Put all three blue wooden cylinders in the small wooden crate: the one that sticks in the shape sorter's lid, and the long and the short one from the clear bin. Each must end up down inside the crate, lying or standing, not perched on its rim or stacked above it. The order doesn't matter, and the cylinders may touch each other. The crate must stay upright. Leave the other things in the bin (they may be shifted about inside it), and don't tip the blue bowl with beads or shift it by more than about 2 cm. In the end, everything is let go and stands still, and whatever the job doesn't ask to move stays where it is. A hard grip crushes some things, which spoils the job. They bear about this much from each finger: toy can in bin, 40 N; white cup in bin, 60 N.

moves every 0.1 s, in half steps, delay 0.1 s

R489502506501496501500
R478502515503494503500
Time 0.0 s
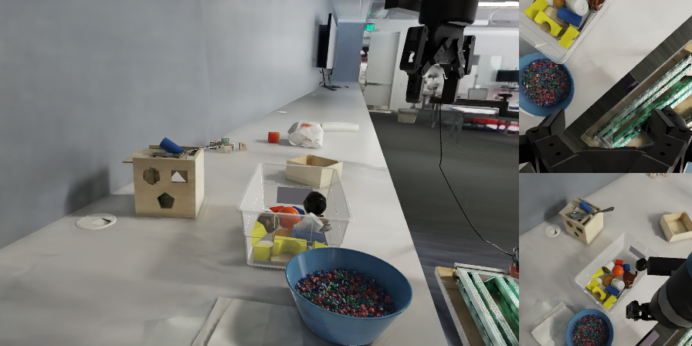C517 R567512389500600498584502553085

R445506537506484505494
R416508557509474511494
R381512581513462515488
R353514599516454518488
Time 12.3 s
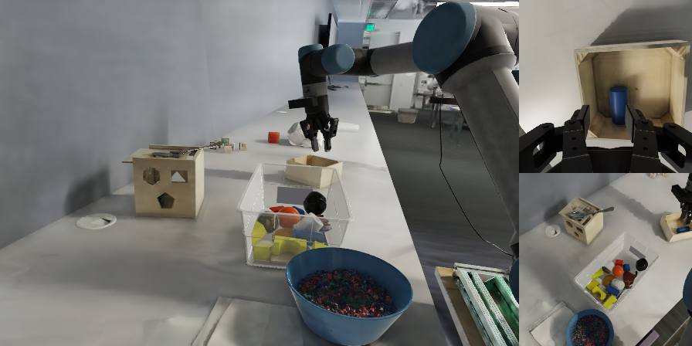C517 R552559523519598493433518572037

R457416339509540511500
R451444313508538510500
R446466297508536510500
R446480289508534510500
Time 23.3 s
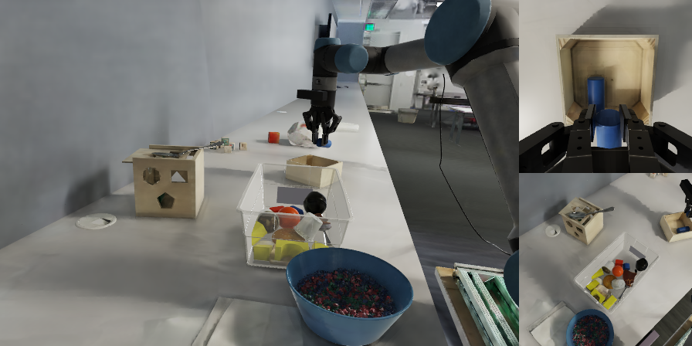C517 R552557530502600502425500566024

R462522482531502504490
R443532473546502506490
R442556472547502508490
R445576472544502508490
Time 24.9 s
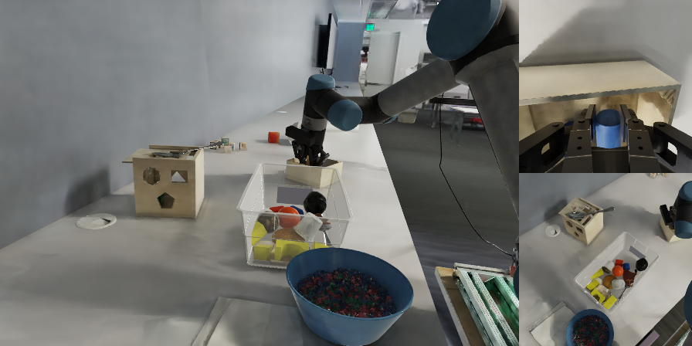C517 R542581527498595530426479564025

R498504496500500500510
R498502496
hold
hold
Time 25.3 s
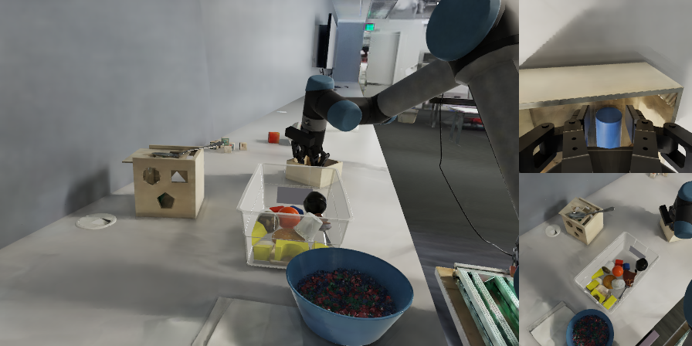C517 R542582526499595530426479564037

R499486499
R500470500
R500432500
R500396500
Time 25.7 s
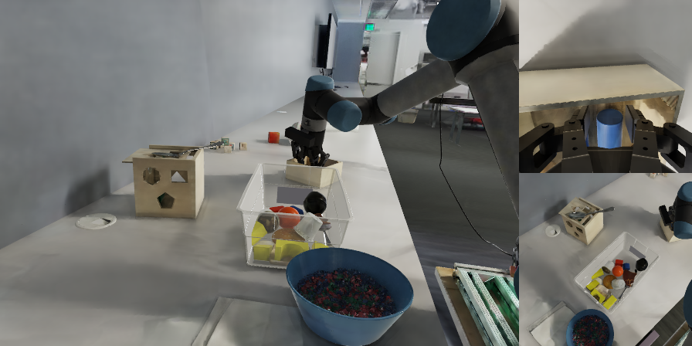C517 R542581526499596529426479564037

R498358493496502502500
R496330486492506500500
R493326464487508502500
R490330442485510502500
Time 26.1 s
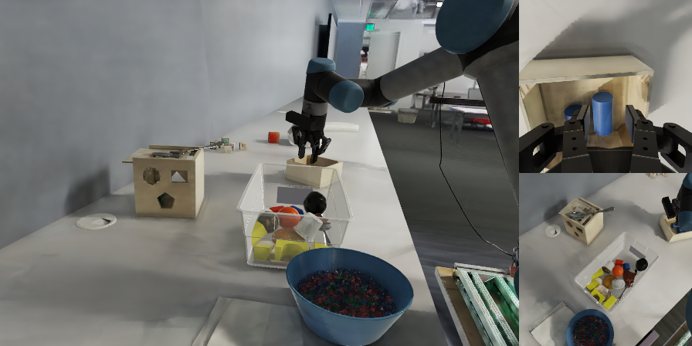C517 R542568525499596528427481565037

R482360395483512501500
R474388355482514502500
R467424319482514502500
R464450295482514502500
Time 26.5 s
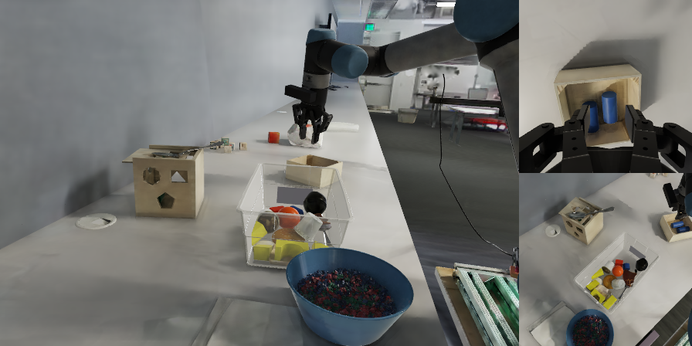C517 R540551514500598521430485570037

R461470281480514501500
R460482273480512501500
R460488270480512501500
R462492268480512501500
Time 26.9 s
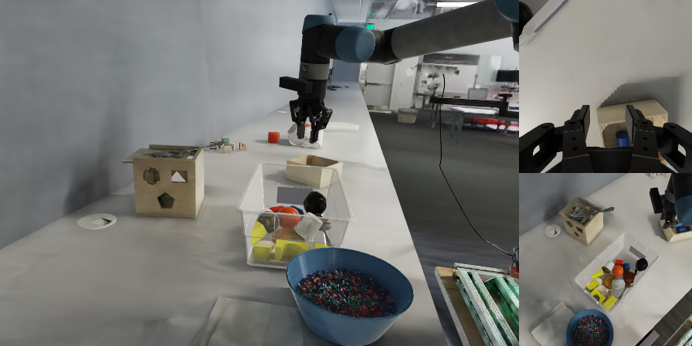C517 R535547489501599513434491575037

R462500268482512502500
R462508268482512502500
R466530291485510502500
R468550312487508502500
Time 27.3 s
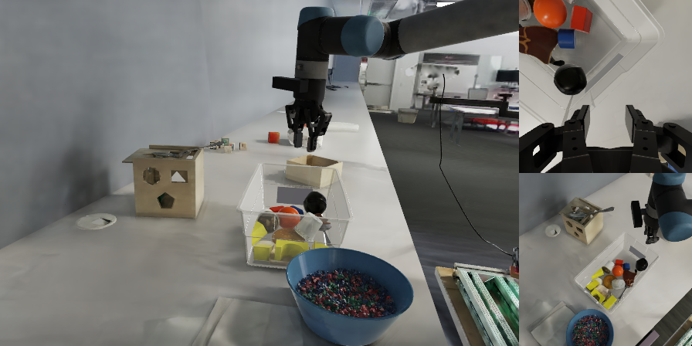C517 R530548461500600505438497578037

R477556358492506500500
R484554399494504500500
R490538437
R494522465
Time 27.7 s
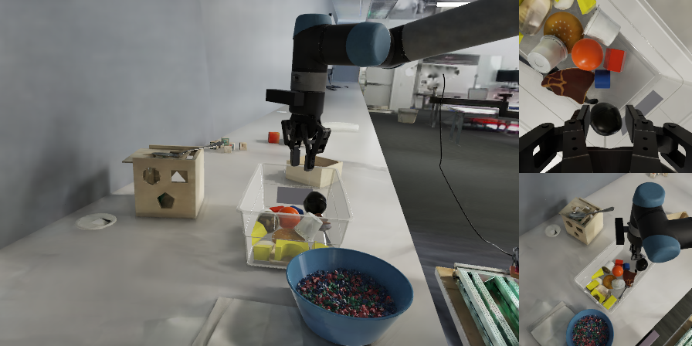C517 R527555443501600500440500580037

R498510482
R500502492
R500498497
R499496499
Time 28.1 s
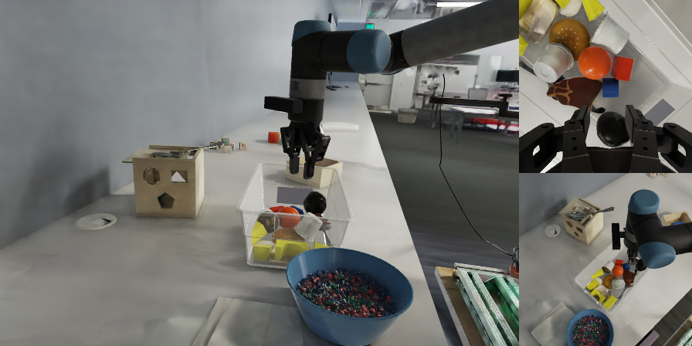C517 R526557439501600499441501580037

R500496500
R500496500
hold
hold
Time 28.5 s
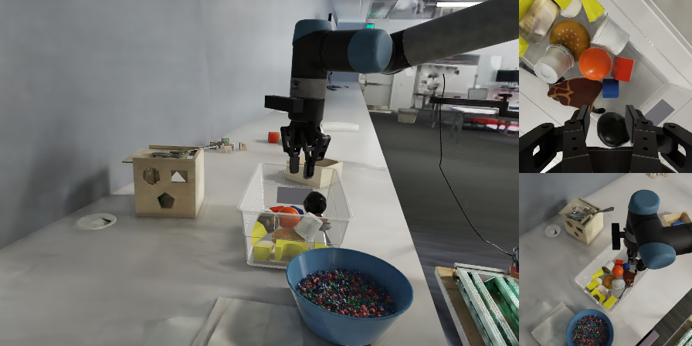C517 R526557439500600500441500580037

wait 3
R499512501
R497526503
R496560504
R493592505500502500500
R493610505
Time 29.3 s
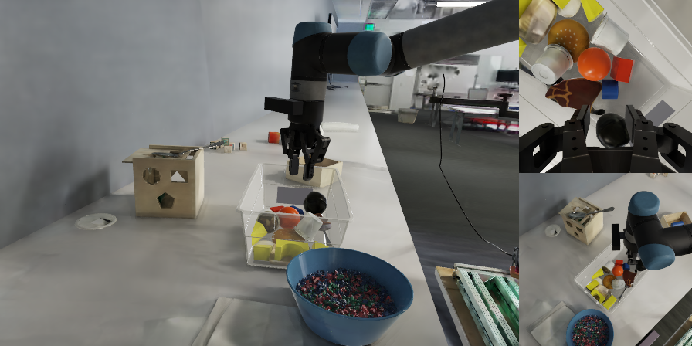C517 R526559439500600500441500580037

R493616505
R496602502
R497586500
R499566499
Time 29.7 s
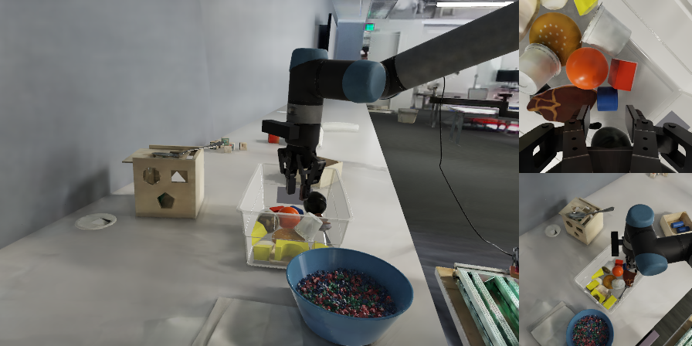C517 R525571440500600500441500581037

R499550499
R499536499
R499526499
R501518499
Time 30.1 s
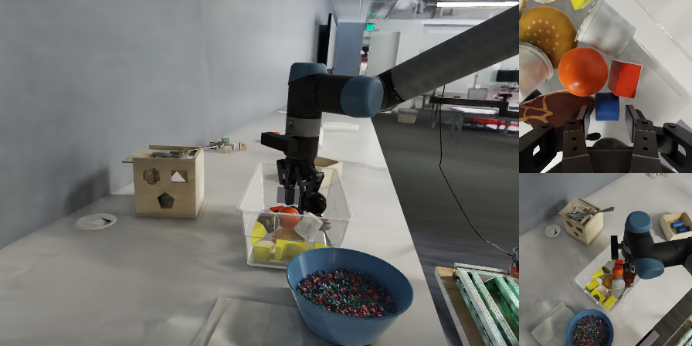C517 R525577440500600500441500581037

R501514499
R501510499500500500463
R501508499500500500463
R500506500500500500463
